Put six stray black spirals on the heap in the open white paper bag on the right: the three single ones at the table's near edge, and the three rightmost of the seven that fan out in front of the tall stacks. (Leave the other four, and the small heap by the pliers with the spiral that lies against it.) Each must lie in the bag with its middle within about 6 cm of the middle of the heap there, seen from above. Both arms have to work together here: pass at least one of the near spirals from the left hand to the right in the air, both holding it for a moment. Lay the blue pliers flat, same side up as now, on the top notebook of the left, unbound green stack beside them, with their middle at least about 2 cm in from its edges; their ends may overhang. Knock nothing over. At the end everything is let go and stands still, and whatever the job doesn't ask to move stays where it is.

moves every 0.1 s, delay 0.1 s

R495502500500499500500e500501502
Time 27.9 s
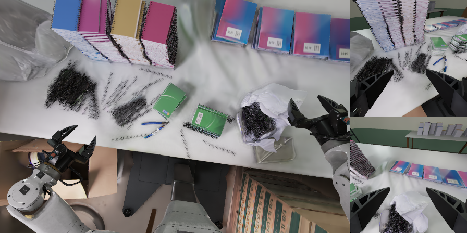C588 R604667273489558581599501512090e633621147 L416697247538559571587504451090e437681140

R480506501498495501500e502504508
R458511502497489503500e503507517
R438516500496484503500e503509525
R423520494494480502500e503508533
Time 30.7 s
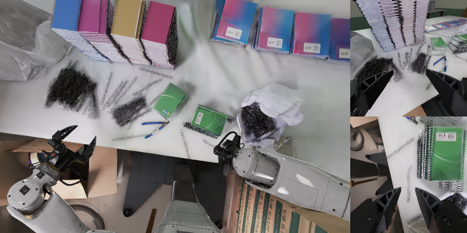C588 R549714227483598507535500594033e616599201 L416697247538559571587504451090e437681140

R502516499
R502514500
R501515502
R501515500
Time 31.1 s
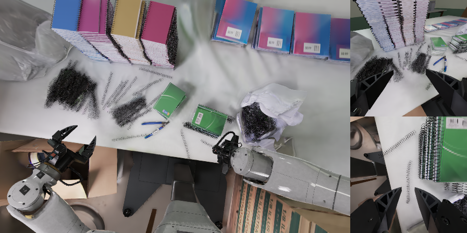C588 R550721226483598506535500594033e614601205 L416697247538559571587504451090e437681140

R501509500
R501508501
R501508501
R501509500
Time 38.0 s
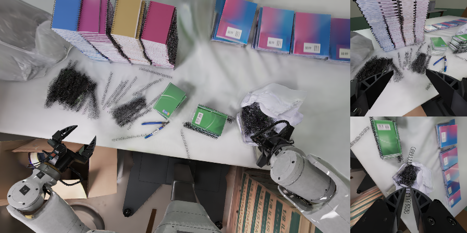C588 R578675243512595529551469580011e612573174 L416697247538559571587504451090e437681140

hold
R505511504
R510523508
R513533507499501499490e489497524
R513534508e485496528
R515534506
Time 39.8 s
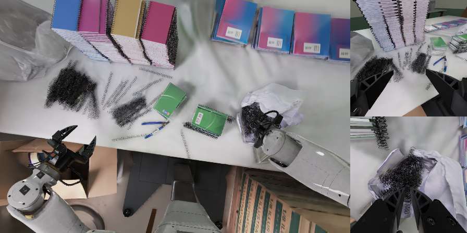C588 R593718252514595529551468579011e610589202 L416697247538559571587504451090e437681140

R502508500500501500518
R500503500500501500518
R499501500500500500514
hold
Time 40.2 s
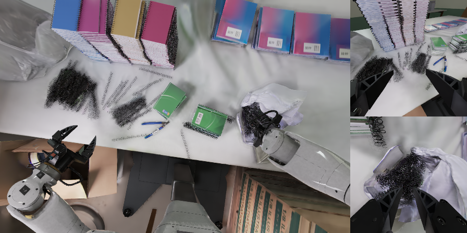C588 R593720253515594529552467579028e610591203 L416697247538559571587504451090e437681140

hold
hold
hold
R497489496
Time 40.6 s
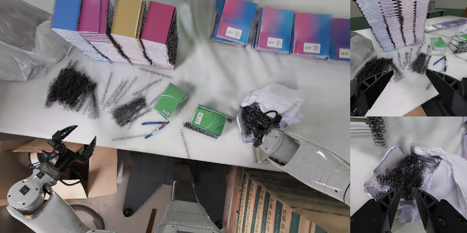C588 R593720253515595529552468579028e610590202 L416697247538559571587504451090e437681140

R494477492
R485463487500502501500
R480457482499503502500
R471457482499507505500
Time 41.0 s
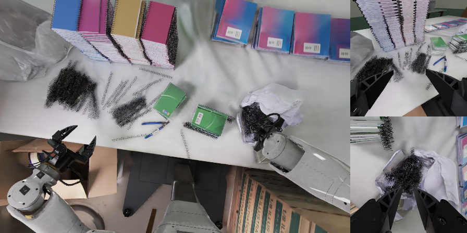C588 R588705247515595527556469577028e610583194 L416697247538559571587504451090e437681140

R465460482499512508500
R461463483500514508500
R460464482499514508500
R462479485499511507500
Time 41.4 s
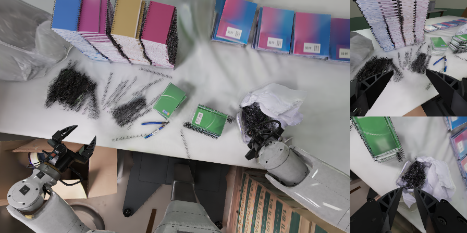C588 R572691239509597522574478564028e608576188 L416697247538559571587504451090e437681140

R464492490500509505500
R469499489499507504500e480489512
R471508491499505503500
R471516493499505503500
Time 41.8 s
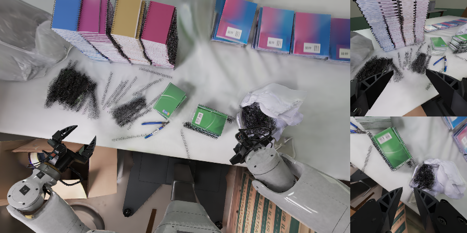C588 R561691236506597522581483555028e602573191 L416697247538559571587504451090e437681140

R470521491498505503500
R470521493499505502500
R471522494499504502500
R471522494499504503500
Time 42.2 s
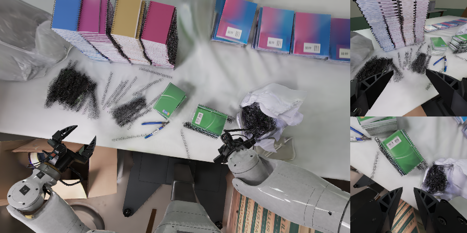C588 R549699233503598520586487549028e594575203 L416697247538559571587504451090e437681140

R471522494499505503500
R470522494499505503500
R470522494499505503500
R471522494498505503500
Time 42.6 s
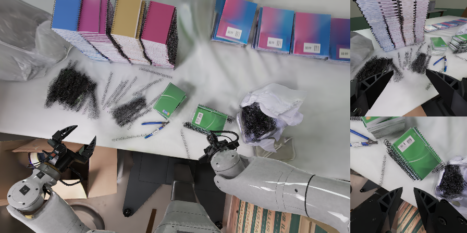C588 R536709231500598519591492541028e584584215 L416697247538559571587504451090e437681140

R470522494498505503500
R470522494499505502500e487533523
R471522494499505502500e491536521
R473520493499505504500
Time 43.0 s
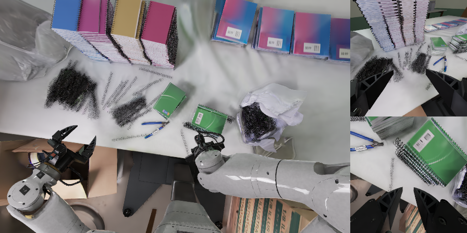C588 R526717229499598518594495535028e579593223 L416697247538559571587504451090e437681140

R478516495499504503500
R483512496499503501500
R488508498e502522507
R490507498500501501500e507523505
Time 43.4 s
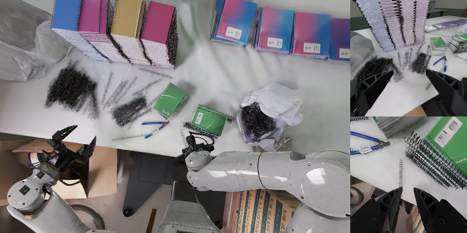C588 R519722228498598518595497531028e575602227 L416697247538559571587504451090e437681140

R490507498499502502500
R491506499
R493505499500502501500
R493504498e505516502
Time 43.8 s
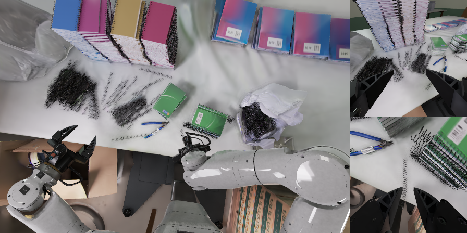C588 R515725227496598517596499529028e576608229 L416697247538559571587504451090e437681140

R494504499e507518502
R493505498499501502500
R495503500
R497501500
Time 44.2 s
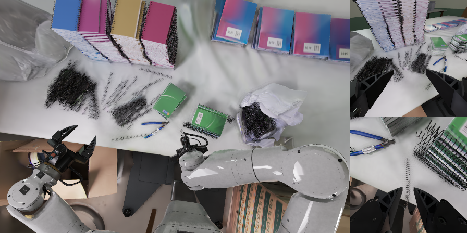C588 R514726227495599516596500528028e577613229 L416697247538559571587504451090e437681140

hold
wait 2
R500508498500501500500
R500517497501502500500
R501519497
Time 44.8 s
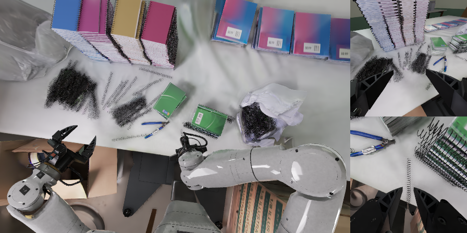C588 R513730226495598517597500526028e576616230 L416697247538559571587504451090e437681140

R501515497
R501512499e503514500
R501511500e503514500
R502507500499501500473
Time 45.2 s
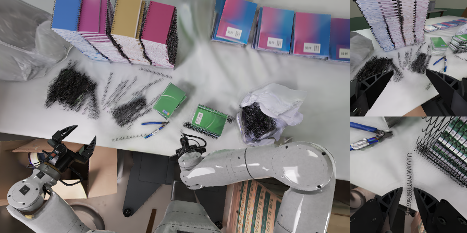C588 R513735226495598517596500526028e575620230 L416697247538559571587504451090e437681140

R501502501500501500473
R501500500500500500486
R501500500500500500491
R501500500500500500491
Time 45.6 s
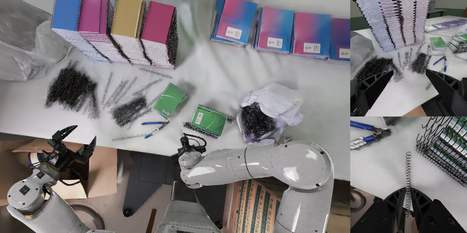C588 R513734226495598517597500526011e577619230 L416697247538559571587504451090e437681140

R501500500500500500491
R501487497
R502473495
R502455494
R503445493
R510443498501496498491e528472487
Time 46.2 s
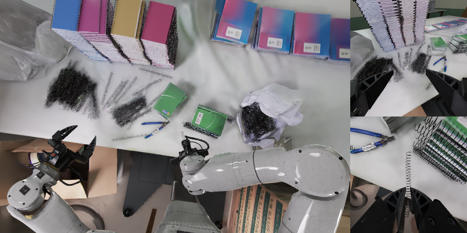C588 R515720223496599517597500526011e582612227 L416697247538559571587504451090e437681140

R519445504502493496491e532475483
R529451513503490494491
R535456519504487492491
R539460521504487491491
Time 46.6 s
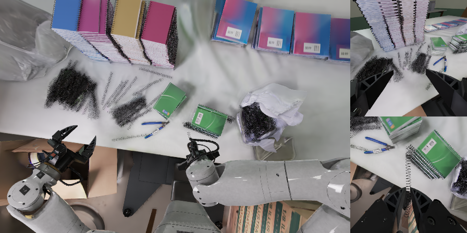C588 R528698228503598520590488543011e595599218 L416697247538559571587504451090e437681140

R539460521504487491491e532478470
R533467518504490493491e526485473
R525473515503492495491
R514485508502496497491
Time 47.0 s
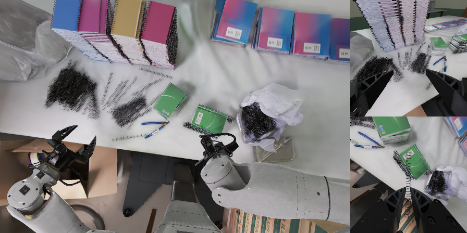C588 R539687233509597524581479555011e603593211 L416697247538559571587504451090e437681140

R504495504
hold
hold
hold
